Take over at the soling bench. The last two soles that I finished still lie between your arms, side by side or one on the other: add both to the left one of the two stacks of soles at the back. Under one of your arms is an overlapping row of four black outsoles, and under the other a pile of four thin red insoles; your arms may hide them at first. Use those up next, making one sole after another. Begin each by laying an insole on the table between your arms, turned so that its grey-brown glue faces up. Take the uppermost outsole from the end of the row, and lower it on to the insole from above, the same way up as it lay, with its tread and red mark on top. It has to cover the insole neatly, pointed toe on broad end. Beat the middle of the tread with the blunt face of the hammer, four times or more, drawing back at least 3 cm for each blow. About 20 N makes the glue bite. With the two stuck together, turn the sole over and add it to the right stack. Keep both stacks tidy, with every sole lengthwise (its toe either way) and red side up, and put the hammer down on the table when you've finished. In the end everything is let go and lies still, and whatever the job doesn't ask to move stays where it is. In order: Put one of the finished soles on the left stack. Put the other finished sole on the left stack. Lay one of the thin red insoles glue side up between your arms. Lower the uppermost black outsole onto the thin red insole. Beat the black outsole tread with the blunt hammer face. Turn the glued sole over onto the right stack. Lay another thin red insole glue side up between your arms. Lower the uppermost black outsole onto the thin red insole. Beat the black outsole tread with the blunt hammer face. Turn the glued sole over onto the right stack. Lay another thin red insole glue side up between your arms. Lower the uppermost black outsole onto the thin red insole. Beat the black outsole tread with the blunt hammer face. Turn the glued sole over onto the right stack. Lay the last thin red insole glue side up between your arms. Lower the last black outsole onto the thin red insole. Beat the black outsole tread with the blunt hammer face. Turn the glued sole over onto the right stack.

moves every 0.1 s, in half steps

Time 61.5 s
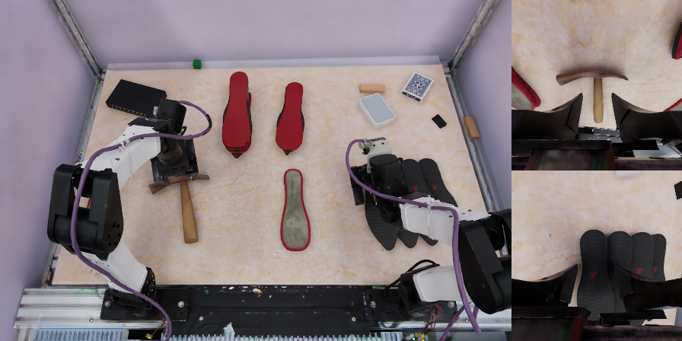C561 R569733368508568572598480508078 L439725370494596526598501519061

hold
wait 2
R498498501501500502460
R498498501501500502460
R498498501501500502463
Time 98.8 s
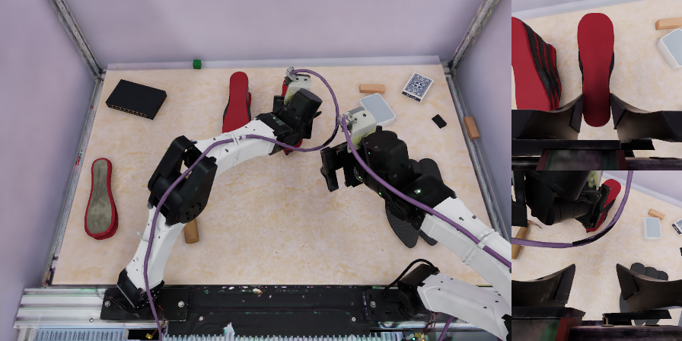C561 R538691364465553577591500542087 L515717408511559580599502485053

L502496499
hold
hold
hold
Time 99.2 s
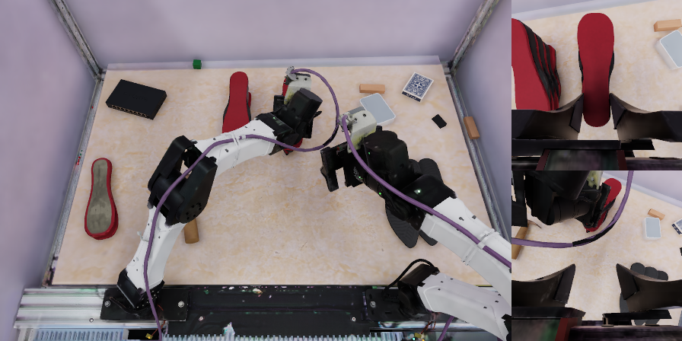C561 R538691364465553577591500542087 L515717408512559580599502485053

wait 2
L498512501
L496522505
L497528507
L494536506
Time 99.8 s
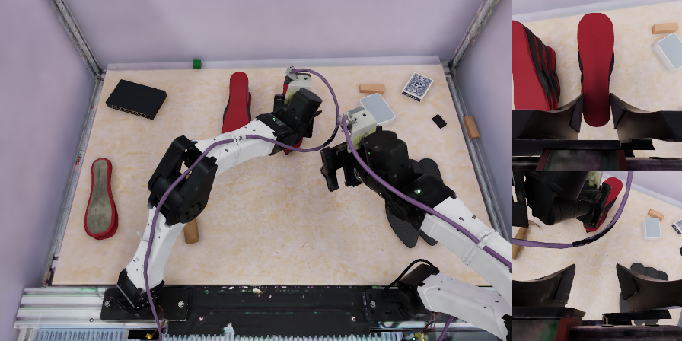C561 R538691364465553577591500542087 L515716409512557581599501485053

L493540507
L493548507
L490552507495500503490
L490556507493500504490
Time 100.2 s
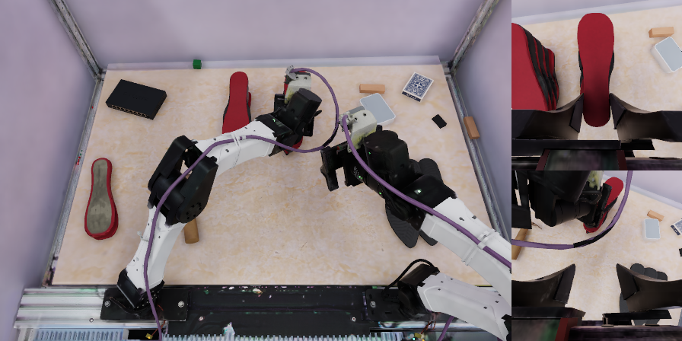C561 R538691364464552578591500542087 L516716410513556582599499485053

L486558504492500505490
L488556503492500505490
R501504497 L489552502492500505490
R501504497 L491548501492502505490
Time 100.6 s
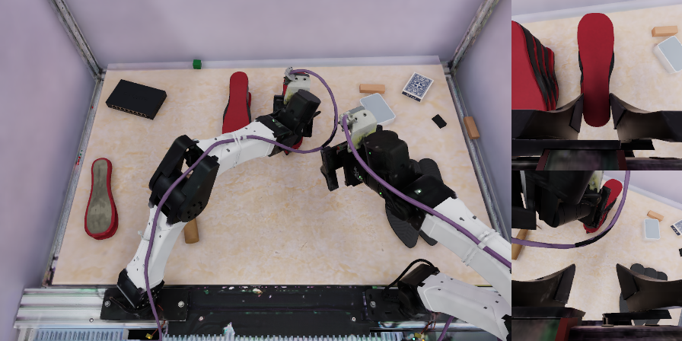C561 R538690364464552578591500542087 L516718410513556582599499485053

R499504498 L491546501492502505490
R499504498 L491546501493502504490
R499504498 L491544501493502504490
R499504498 L490544499493502504490
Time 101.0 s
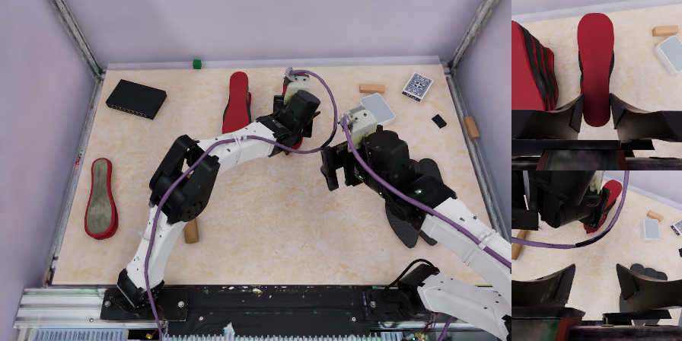C561 R538690364464552578591500542087 L515719411513556582599500485053

R499504498 L492542498492500505490
R499504498 L493530497493500504490
L498514497
L502498496
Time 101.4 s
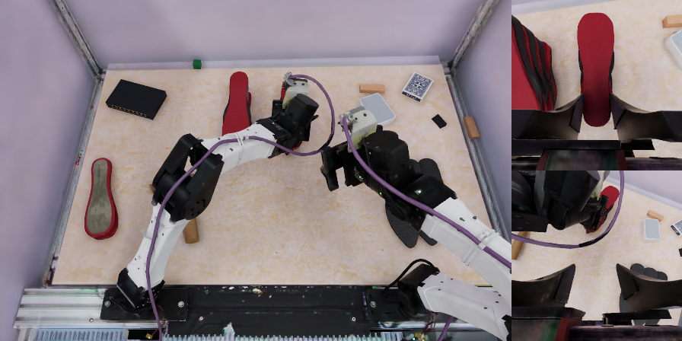C561 R538690364464552578591500542087 L514724411511558581599501485053

L502496496
L501498497
L501498497
L501498497
L501496497
L501496497
L501498497
L501498497
L501498497
hold
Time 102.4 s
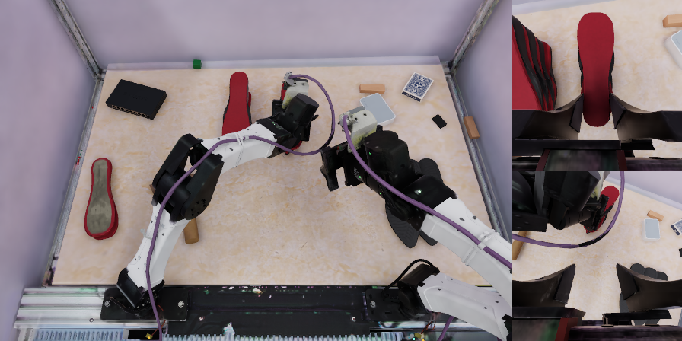C561 R538691364464552578591500542087 L514724411511558580599501485053

hold
hold
L501498497500502500530
L502498499500502500530
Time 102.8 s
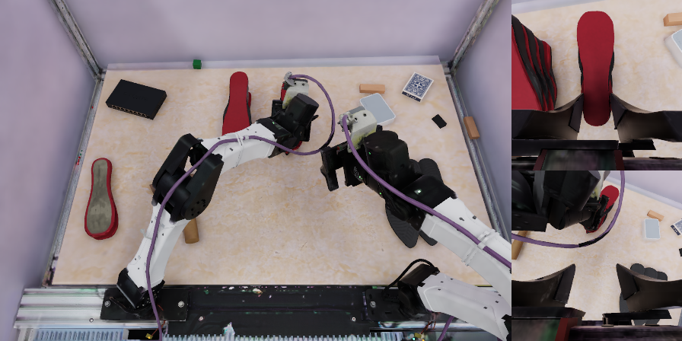C561 R538691364464552578591500542087 L514724410511559580599502485068

L502498499502500499526
L502494503
L502492503
L502492503
L502492503
